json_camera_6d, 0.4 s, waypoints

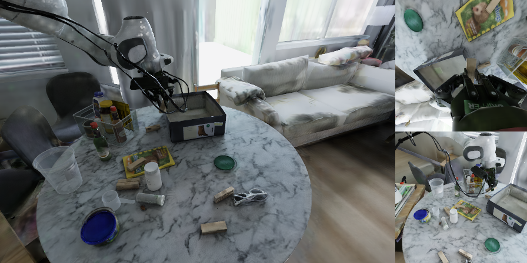R -148 -113 838, 14 71 69, -99 4 16, 25. Camera 561, 0 -83 -56
{"arm": {"position": [-0.148, -0.113, 0.838], "rotation": [-0.084, 0.707, -0.702, -0.986, 0.042, 0.160], "gripper": 0.025}}

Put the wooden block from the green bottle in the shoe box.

{"arm": {"position": [-0.058, -0.127, 0.906], "rotation": [-0.207, 0.760, -0.616, -0.963, -0.047, 0.265], "gripper": 0.000}}
